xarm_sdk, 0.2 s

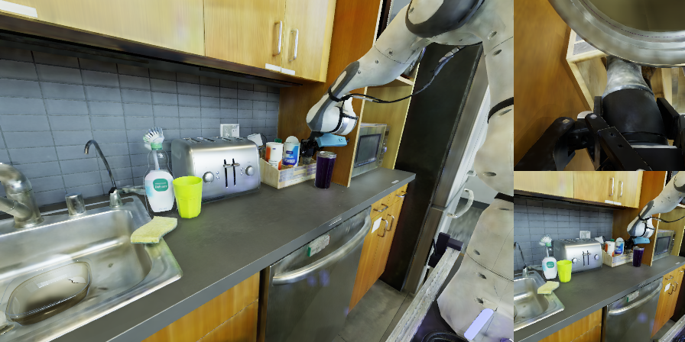R 676 -279 127, 53 -19 -82, 32 95 -1, 54. Camera 53 547 324, 75 -60 -28, -62 -79 4
arm.set_servo_cartesian([675.9, -279.5, 126.7, -179.3, 34.5, 161.8])
arm.set_gripper_position(532)

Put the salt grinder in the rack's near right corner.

arm.set_servo_cartesian([671.8, -276.6, 123.9, -180.0, 35.2, 161.0])
arm.set_gripper_position(139)
